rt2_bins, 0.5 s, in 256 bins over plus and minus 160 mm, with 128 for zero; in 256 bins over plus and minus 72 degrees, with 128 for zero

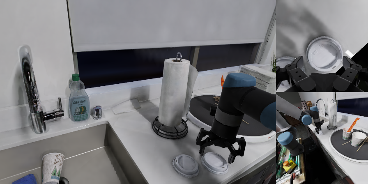R 346 112 34, -1 1 -100, -67 -75 0, 85. Camera 52 552 472, 84 -36 -41, -38 -92 5

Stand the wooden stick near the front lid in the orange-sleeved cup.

0 173 64 186 129 130 146 188
